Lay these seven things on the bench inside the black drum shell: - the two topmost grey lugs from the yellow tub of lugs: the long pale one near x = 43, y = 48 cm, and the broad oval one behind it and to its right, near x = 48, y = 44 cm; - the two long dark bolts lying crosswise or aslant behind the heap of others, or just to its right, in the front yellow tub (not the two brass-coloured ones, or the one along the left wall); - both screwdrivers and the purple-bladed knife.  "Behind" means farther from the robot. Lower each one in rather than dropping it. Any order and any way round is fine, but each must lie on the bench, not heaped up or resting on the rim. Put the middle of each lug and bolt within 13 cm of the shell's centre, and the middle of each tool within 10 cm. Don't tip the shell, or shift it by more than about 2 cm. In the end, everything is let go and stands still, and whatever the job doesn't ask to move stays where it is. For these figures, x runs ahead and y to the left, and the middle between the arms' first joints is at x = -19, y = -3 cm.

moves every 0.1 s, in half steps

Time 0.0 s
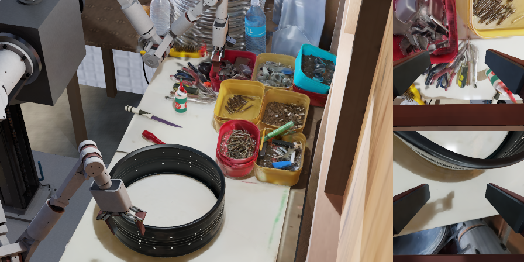C543 R457857525526596494593474475077e386838491 L524856715499600502475502403078e474841732

L512498481500514500500
L527498460500530500500
L532494455503552497500
L532492455503568497500
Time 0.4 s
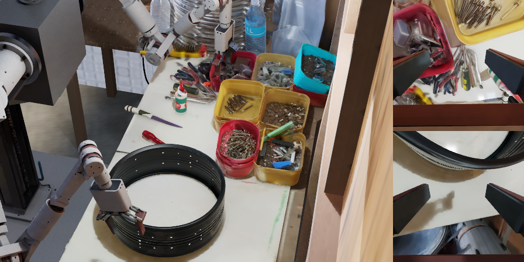C543 R457857525526596494593474475077e386838491 L528856708500600504448503415078e477838733

L534490454504574499488
L535490452504576499488
L535492452503574497474
L536494454503572497481
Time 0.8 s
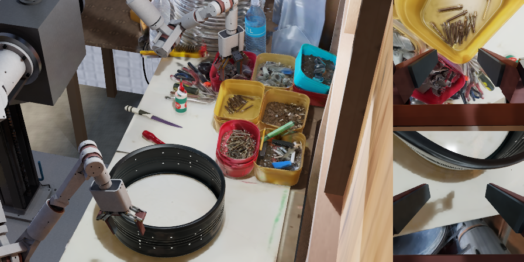C543 R457857525526596494593474475077e386838491 L535855697503600506409505458055e484831738

L531498459505570497472
L527502466505566497483
L522510472504566499483
L520512474504564499493
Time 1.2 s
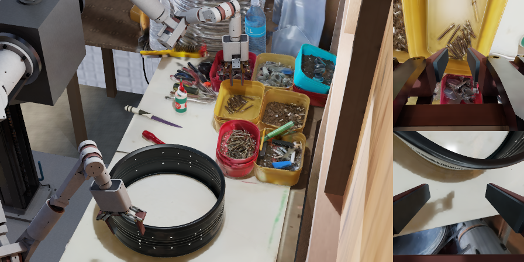C543 R457857525526596494593474475077e386838491 L540857690508600506401507509028e489825742

L521516476503564497500
L519518477503564497500
L515524480504560499500
L514526482502554500500
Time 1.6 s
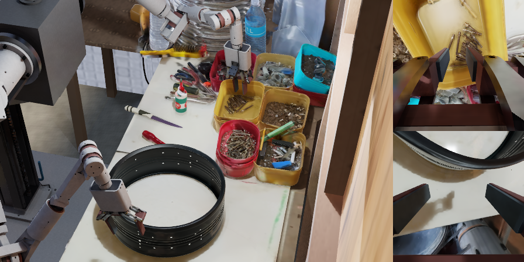C543 R457857525526596494593474475077e386838491 L543862685511599503416507554026e491822747

L510538489501534498500
L507550494501518498500
L503530495500508500500
L501506498
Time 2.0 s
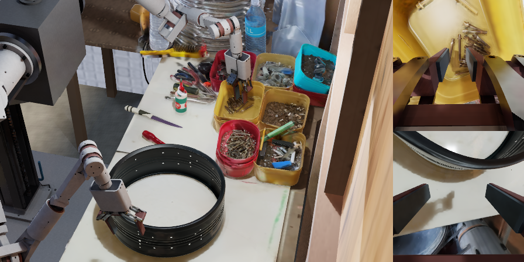C543 R457857525526596494593474475077e386838491 L544869684512599503424507564026e490823749

L505498497
L505498497
L503498495
L501498498
hold
L503500481495500495500
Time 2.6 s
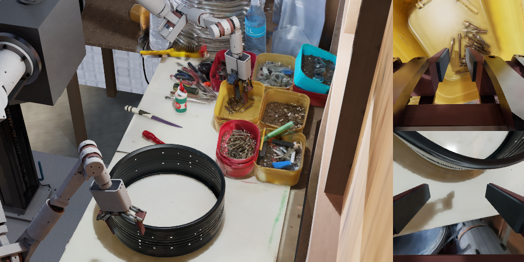C543 R457857525526596494593474475077e386838491 L545869684513599502424508564026e490823749

L502502460489500488500
L500508467492500492500
L498516482497500495500
L500530492
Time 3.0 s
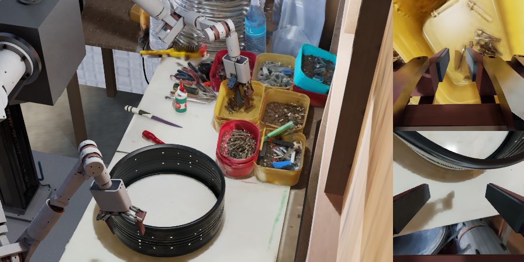C543 R457857525526596494593474475077e386838491 L546871679519598497425516564026e488826749

L498544499
L498538500
L498526500
L498514500
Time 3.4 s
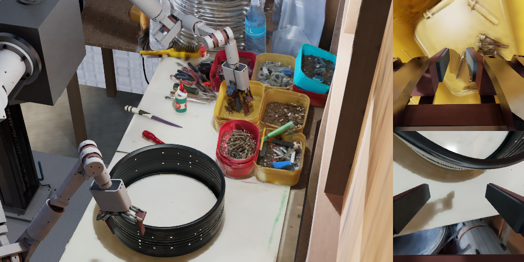C543 R457857525526596494593474475077e386838491 L545877678519598497425517563026e486829749

L498504500
hold
hold
L496504493498494500500
L494504485498488500500
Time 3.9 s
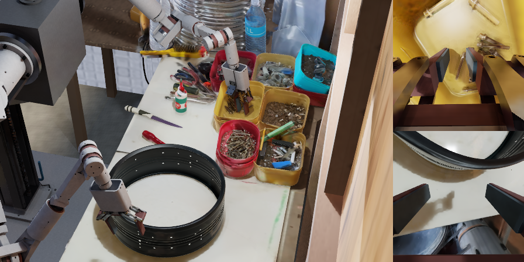C543 R457857525526596494593474475077e386838491 L545878678520598497423517561026e485829748

L493504479498484500500
L494504477498482500500
L494504475498480500500
L495502472496478501500
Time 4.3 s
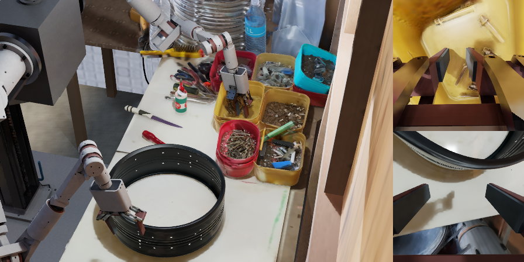C543 R457857525526596494593474475077e386838491 L545878673520598498415518549026e485831743

L497502470496476501500
L499502471496476499500
L498492484498486499500
L497482495
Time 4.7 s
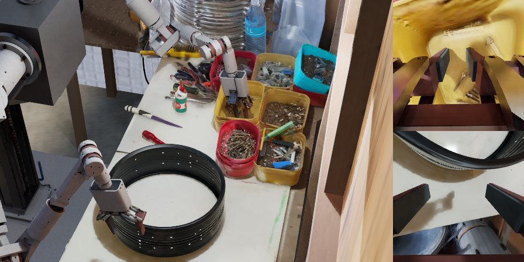C543 R457857525526596494593474475077e386838491 L544878669520598499409519537026e484832737

L495486512504500509488
L489494523507498519488
L492500527505498511492
L492504525
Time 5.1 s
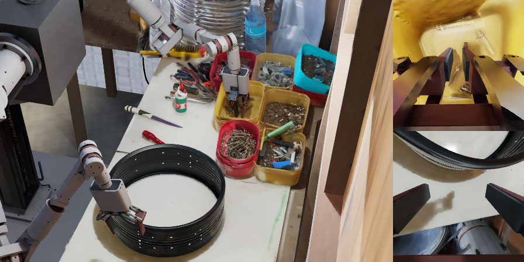C543 R457857525526596494593474475077e386838491 L542877672513599503408511537014e486830736

L494504516
L497502505
hold
hold
L499510502498498500500
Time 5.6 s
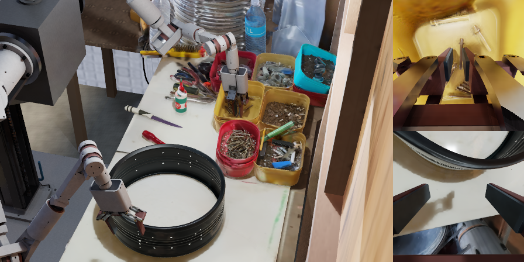C543 R457857525526596494593474475077e386838491 L541878674512599503408511537014e485831738

L495520503498494500500
L495518503
L498514500
L500508500500500500492
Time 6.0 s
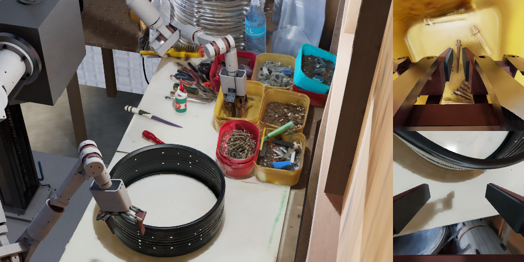C543 R457857525526596494593474475077e386838491 L540880674512599502407511535012e484832738

L500502500500500500492
hold
hold
hold
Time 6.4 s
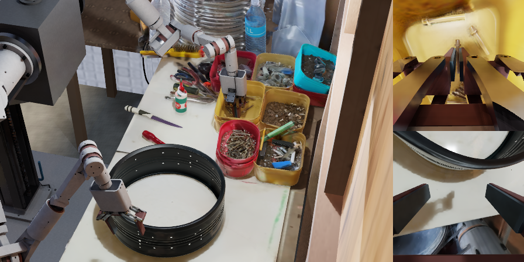C543 R457857525526596494593474475077e386838491 L540881674512599502407511535005e484832738

hold
L498482500
L500464500
L500450498
L502438500
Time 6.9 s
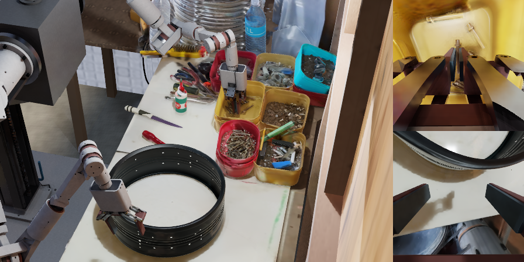C543 R457857525526596494593474475077e386838491 L540875675512599503407510535005e485831738

L503460497
L501490498
hold
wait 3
L497470488
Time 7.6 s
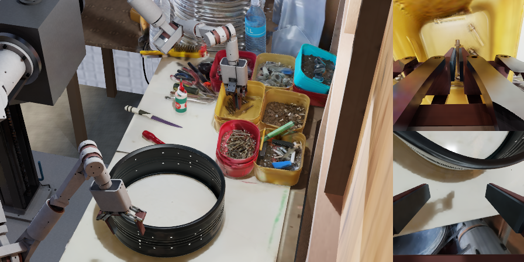C543 R457857525526596494593474475077e386838491 L540870675512599503407511535005e487829737

L493440479500502500500
L477418450496508501500
L463410427495512503500
L449422406493516504500
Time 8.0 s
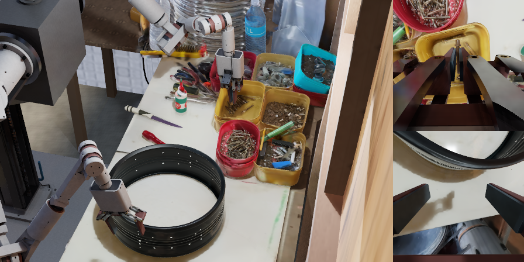C543 R457857525526596494593474475077e386838491 L534853664510600500409509540005e491822726

L442440395493516504500
L437454388495514503500
L434462387495514503500
L434474387495514503500
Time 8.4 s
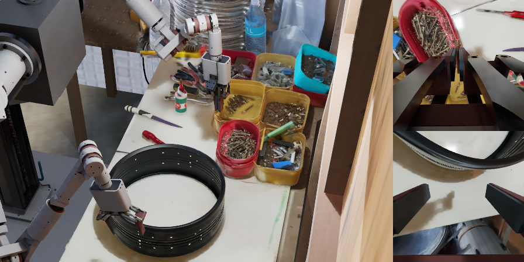C543 R457857525526596494593474475077e386838491 L522845643507600495413509548005e490818710

L433480383495512503500
L431490383495512503500e492468434
L434496387497512503500e494462442
L438506386496512501500
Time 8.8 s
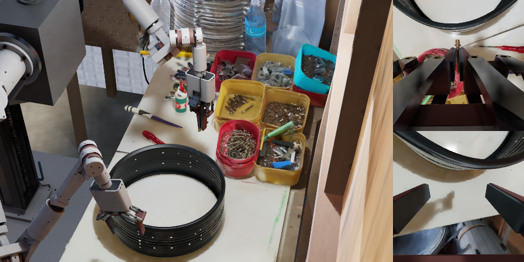C543 R457857525526596494593474475077e386838491 L507843616504599491418508556005e487812693

L437514382494512501500
L446536392497514503500
L453554394495516505500e480478453
L472582421495516505500e488494478
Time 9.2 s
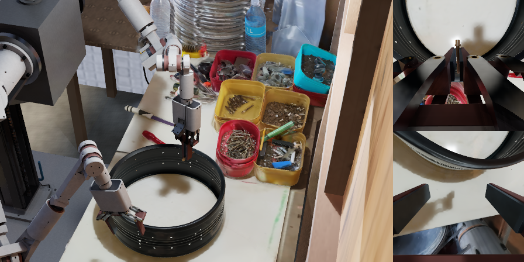C543 R457857525526596494593474475077e386838491 L496852592499599486424509564005e481809682

L495606441495516503500
L504614466497514505500
L510610483497510505500
L507594494499506502500
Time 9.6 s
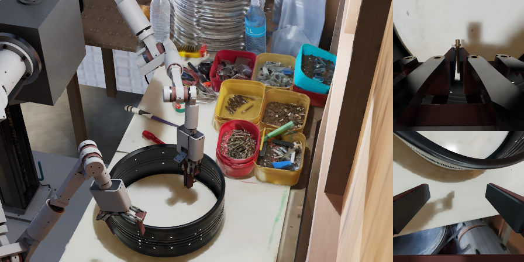C543 R457857525526596494593474475077e386838491 L497875585495598483430509571005e478813681

L502580500
L500554500
L499538502
L500518500500500500513e485516498
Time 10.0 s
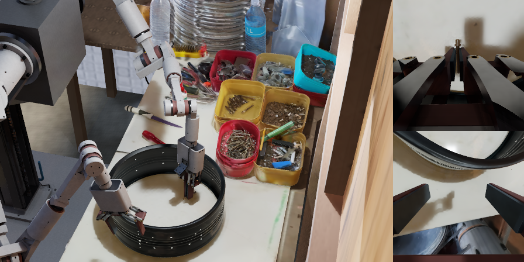C543 R457857525526596494593474475077e386838491 L498885585496598483430509571006e476817681

L500506500500500500513e486514495
L496502499498500500509
hold
hold
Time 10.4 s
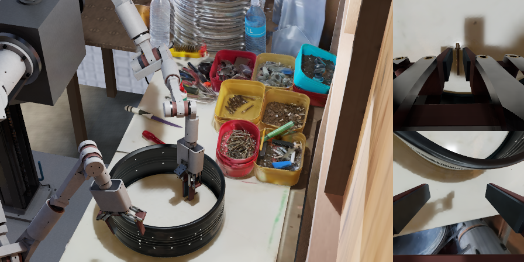C543 R457857525526596494593474475077e386838491 L497886585496598483431509571016e475818681

hold
hold
L500468502
L501438504
L504402509501500498500
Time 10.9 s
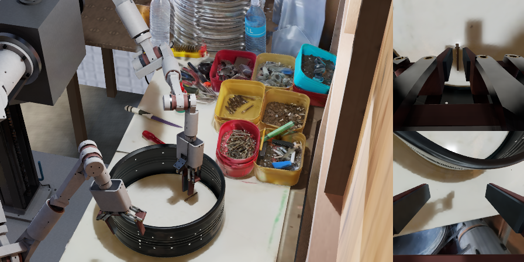C543 R457857525526596494593474475077e386838491 L497880585495598483431509571016e476817681

L503380520503500497500
L509376535505500495500
L517382549506500492500
L533402572506500492500
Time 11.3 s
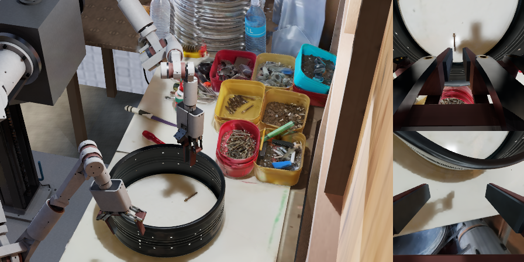C543 R457857525526596494593474475077e386838491 L499853595499599488431508572016e483808683

L543422588505500495500e551472553
L554448600505500495500e554482573
L564468607505500495500
L566484615
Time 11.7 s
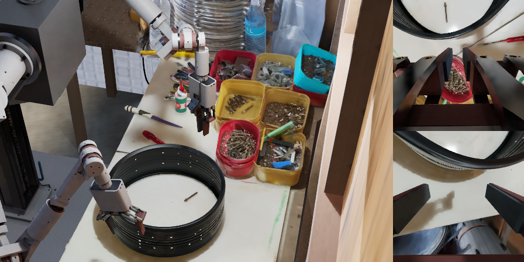C543 R457857525526596494593474475077e386838491 L509843614502600492431507572016e492805695

L566492613503500495500
L568500615505500495500
L566506615505500497500
L567512617505498497500
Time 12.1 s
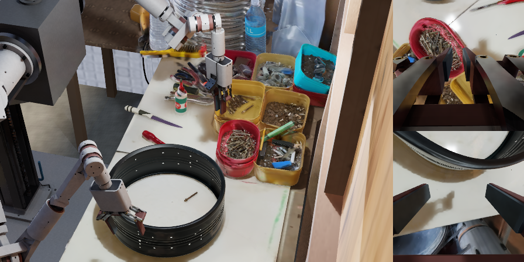C543 R457857525526596494593474475077e386838491 L525842641505600495432507573016e498807716

L566516613505498495500
L563522612505500495500
L564528614505500497500
L560540608505498497500
